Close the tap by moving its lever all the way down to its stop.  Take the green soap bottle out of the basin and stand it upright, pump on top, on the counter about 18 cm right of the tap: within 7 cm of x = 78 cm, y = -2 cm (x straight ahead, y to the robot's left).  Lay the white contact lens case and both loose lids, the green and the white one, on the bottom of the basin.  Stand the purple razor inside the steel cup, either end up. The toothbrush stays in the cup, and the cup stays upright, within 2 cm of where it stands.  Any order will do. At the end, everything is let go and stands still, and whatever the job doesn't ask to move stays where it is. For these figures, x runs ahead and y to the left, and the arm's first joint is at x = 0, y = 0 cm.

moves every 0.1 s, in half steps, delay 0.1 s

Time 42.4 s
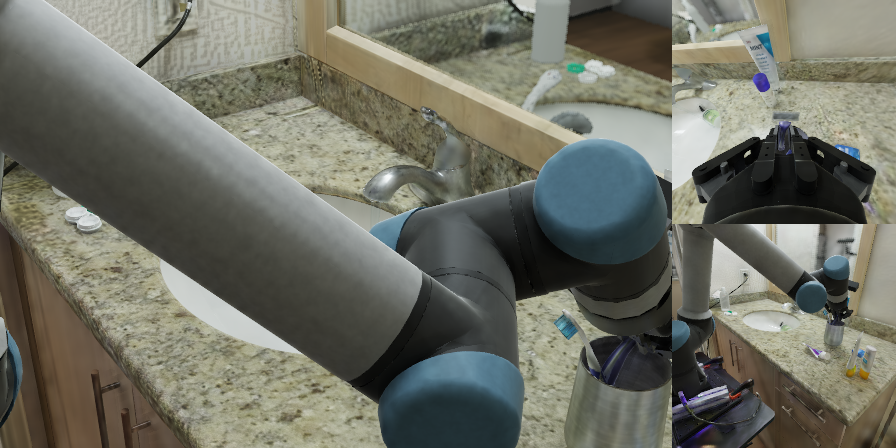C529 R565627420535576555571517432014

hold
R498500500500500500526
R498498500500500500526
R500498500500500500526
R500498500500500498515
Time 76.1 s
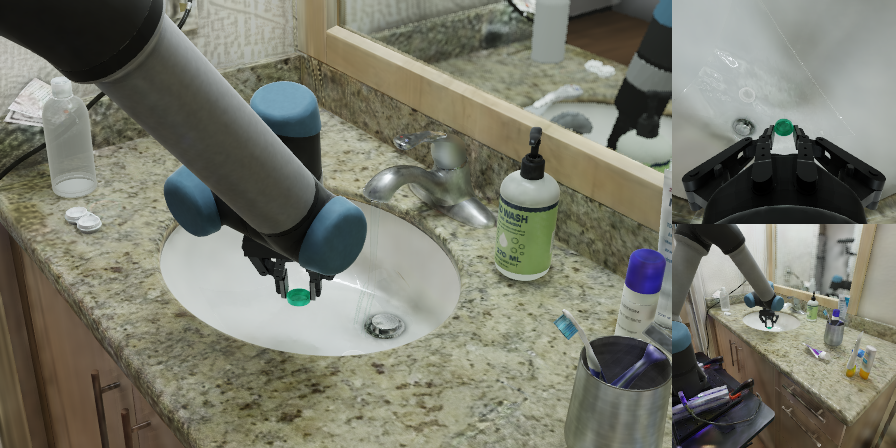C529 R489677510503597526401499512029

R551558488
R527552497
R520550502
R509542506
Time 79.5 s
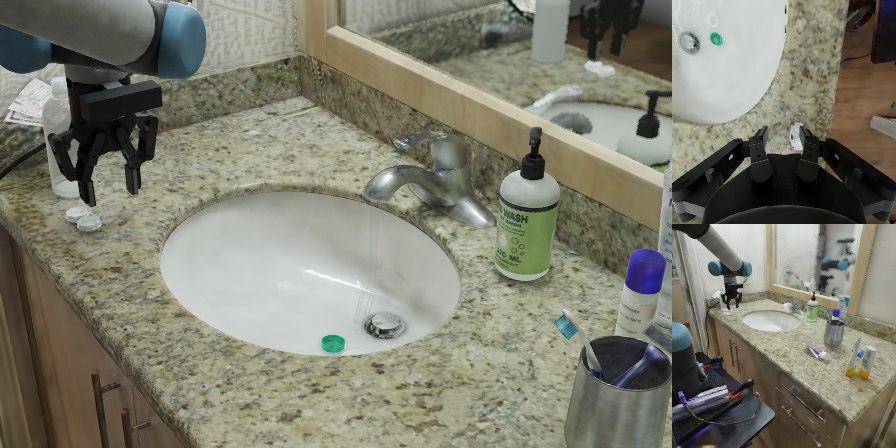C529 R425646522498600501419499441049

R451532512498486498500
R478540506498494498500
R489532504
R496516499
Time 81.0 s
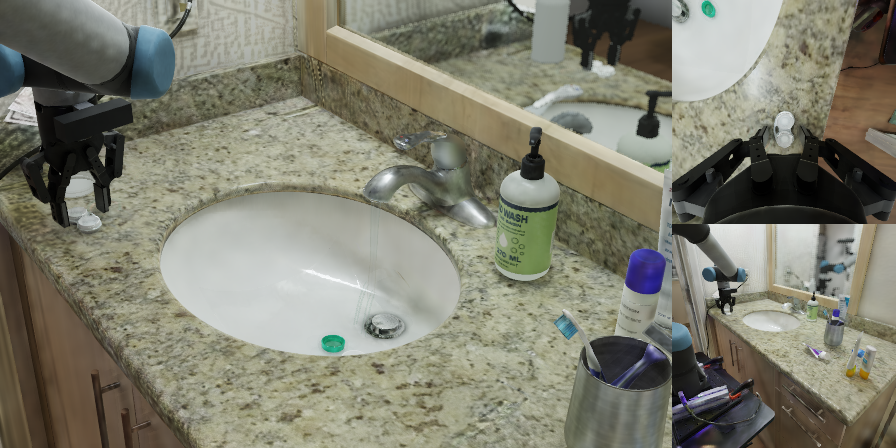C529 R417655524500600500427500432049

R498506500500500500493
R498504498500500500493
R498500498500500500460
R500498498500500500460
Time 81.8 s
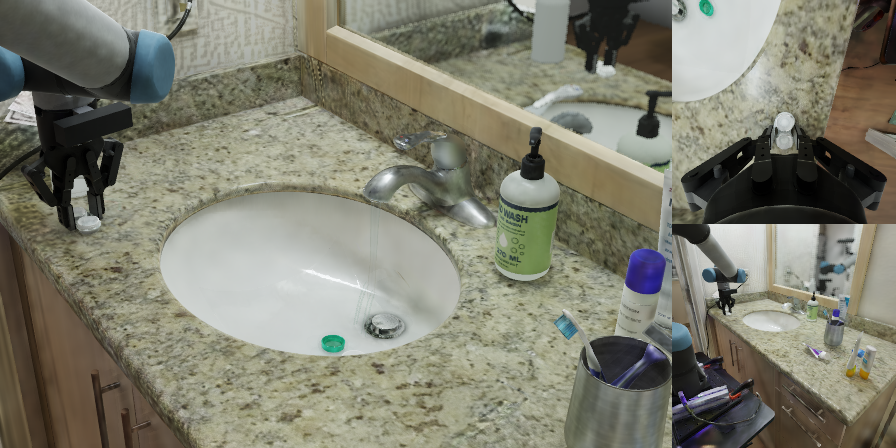C529 R416656524500600499427500432031

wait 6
R500486500
R500474500
R517456497
R536448495504500501490
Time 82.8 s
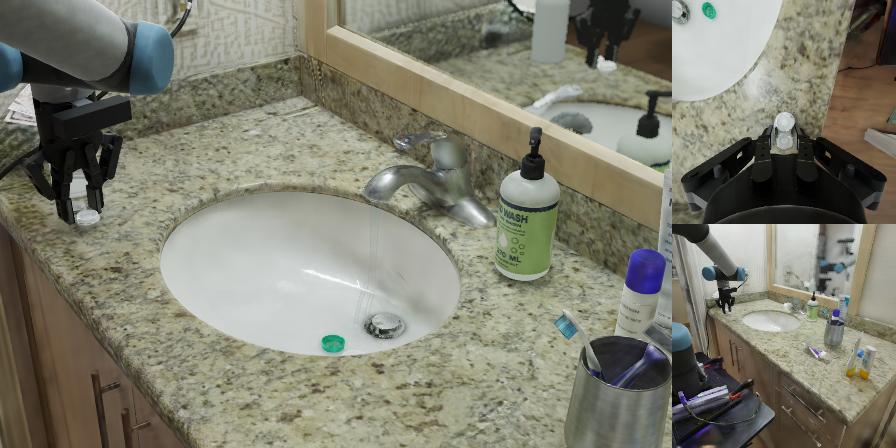C529 R417652524500600499427500432031

R577460491508502500490
R609480488512504500490
R638508483512506500490
R644520483512506500490
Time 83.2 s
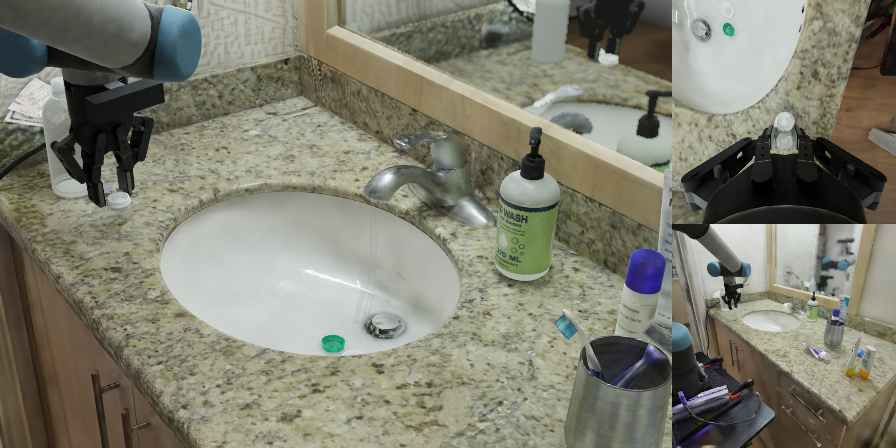C529 R431646523500600505426503433031

R644544485511504498490
R638560485509502498490
R631582486507500497490
R627592487505500497490
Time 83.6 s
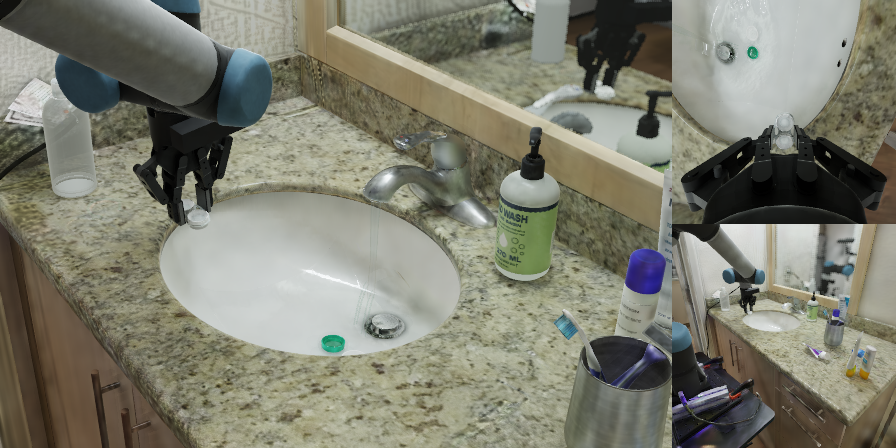C529 R456653520502599512425509435031

R618604492
R611608494500498498490
R598604498
R588598498498496500490
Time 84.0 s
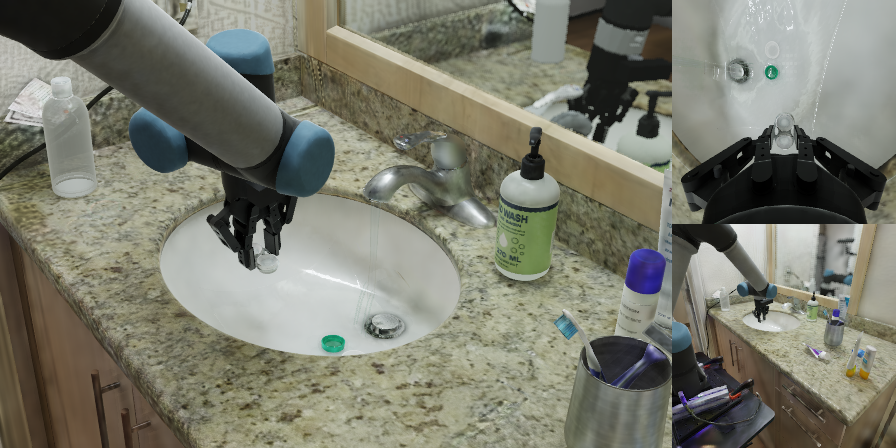C529 R477670520504599514425512435031

R563582501
R547572501498496502490
R526560501
R518556502
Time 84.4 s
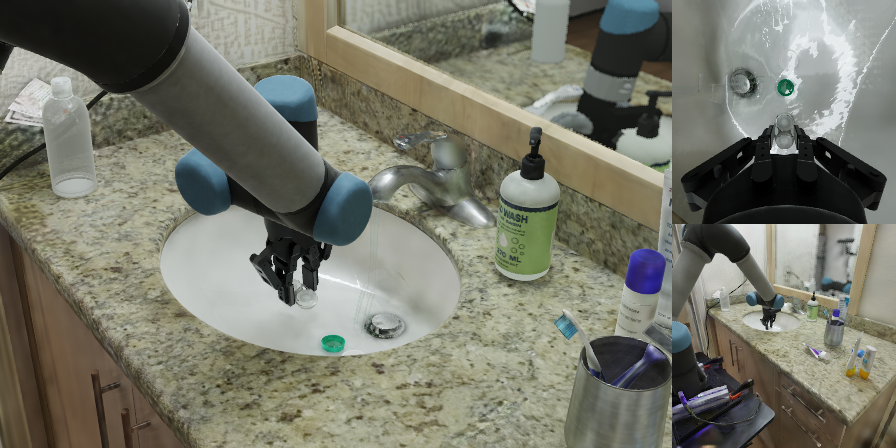C529 R488683520503599513427511433031

R508546502
R504538501
R502524498
R502514498
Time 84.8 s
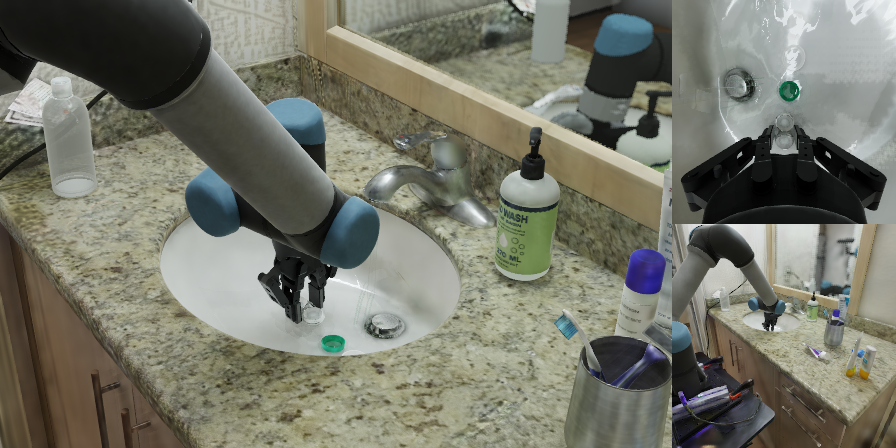C529 R489690521503599513427511433031

R502508498500500500514
R500506498500500500511
R501508496500500500511
R499508496
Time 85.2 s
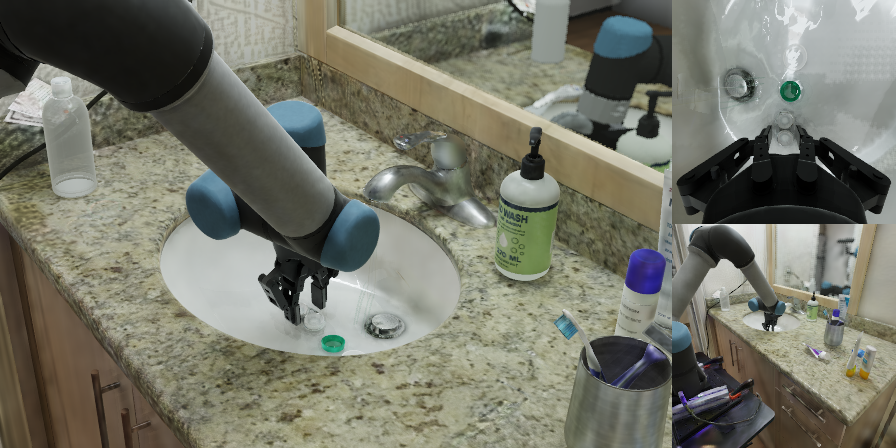C529 R489690521504599513427512433040

R500506498
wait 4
R498488498
R499476496
R496442489500500500514
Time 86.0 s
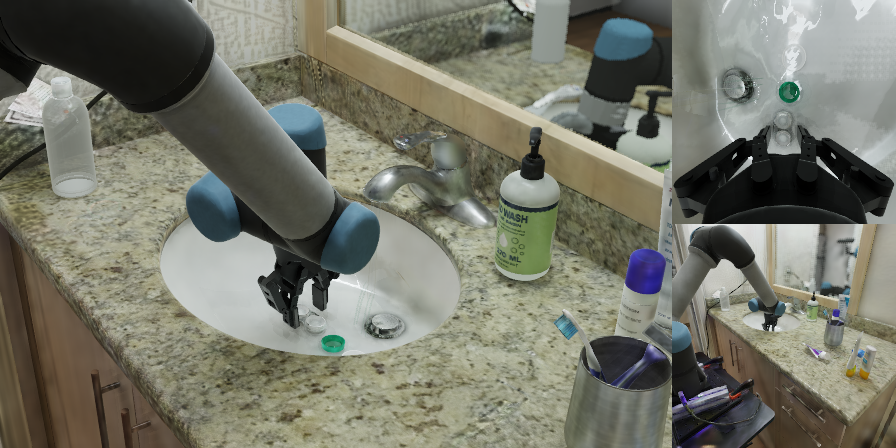C529 R489690520503599513427511433041

R495416485500500500514
R478394457498500498516
R467392434495500495500
R455394409493500494500
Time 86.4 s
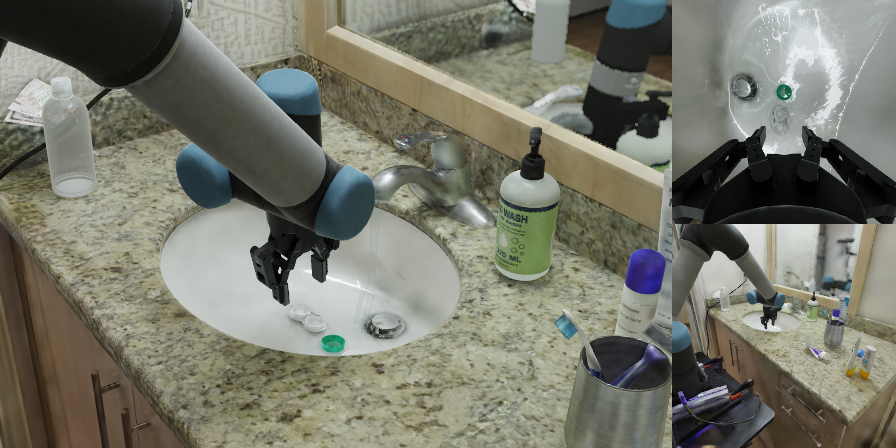C529 R487677516504599512427511432058

R457396403493500496500
R458398397492500500500
R462398396491500504500
R467406403491502506514
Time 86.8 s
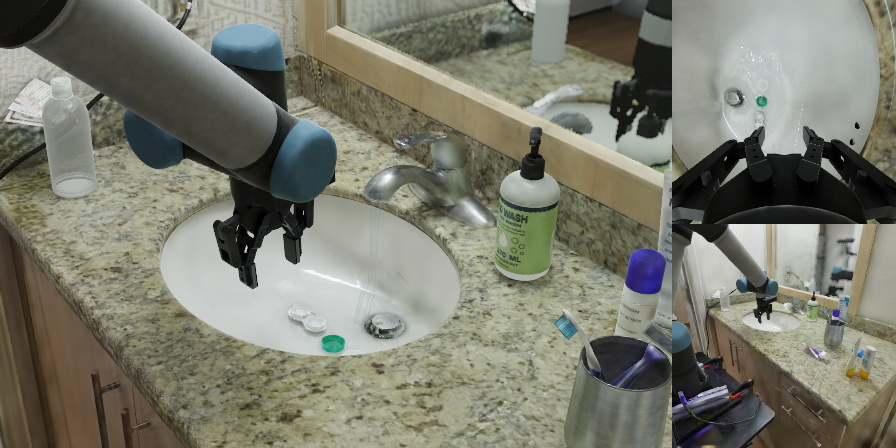C529 R479659498505600507427508432059

R470412408493502507514
R474428425493500505520
R480440437495500503509
R486460460496500501510
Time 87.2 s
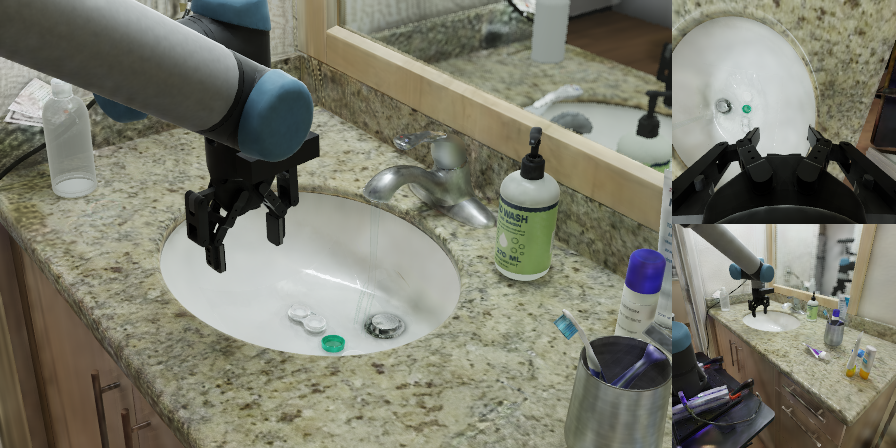C529 R473645483501600501427501432078

R492472472
R497486487
R499492494
R500496500
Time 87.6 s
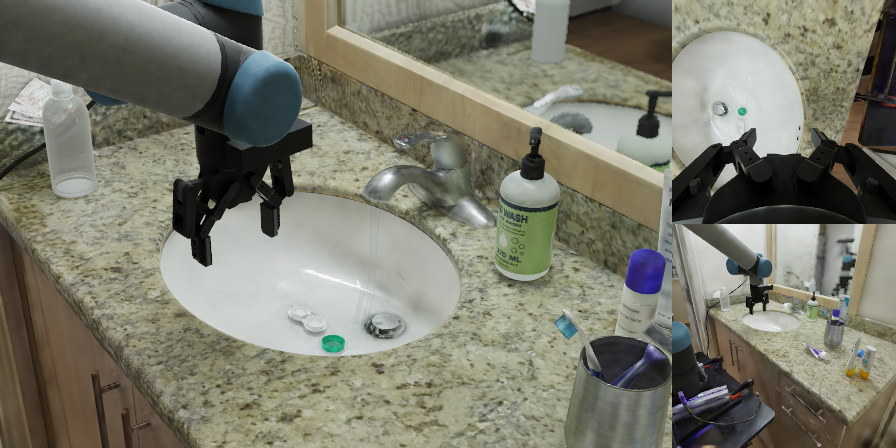C529 R472641478500600500426500432084

hold
hold
hold
hold
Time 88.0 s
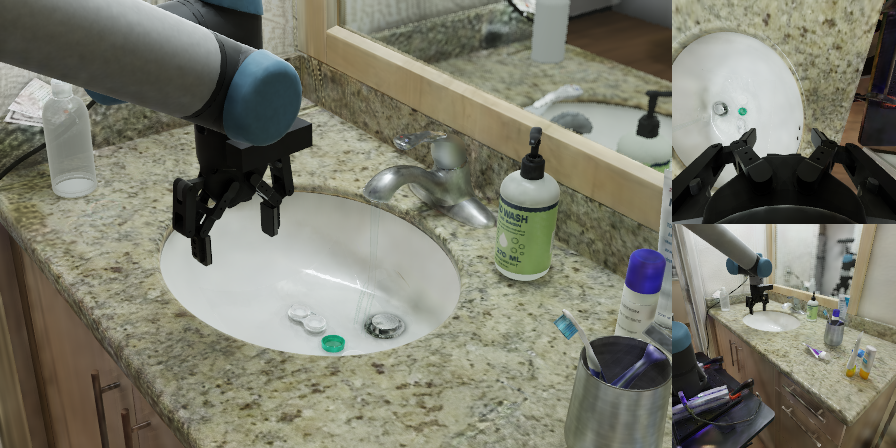C529 R472640478500600500426500432084

hold
hold
hold
hold
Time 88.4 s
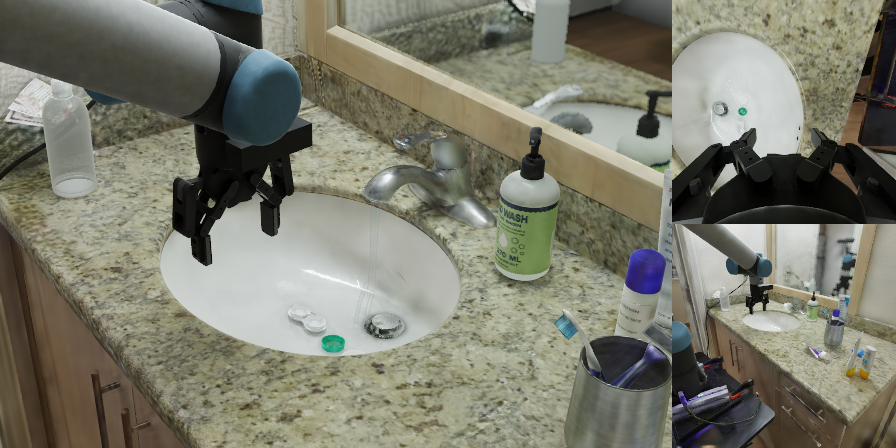C529 R472640478500600500426500432084

hold
hold
hold
hold
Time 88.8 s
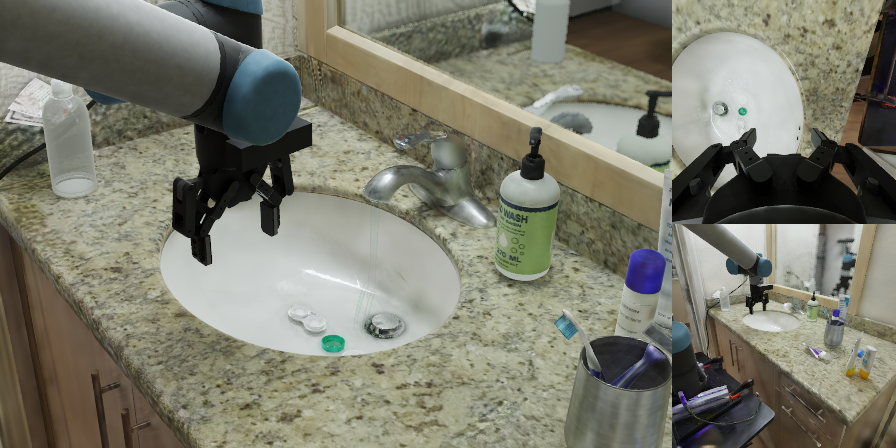C529 R472640478500600500426500432084

done
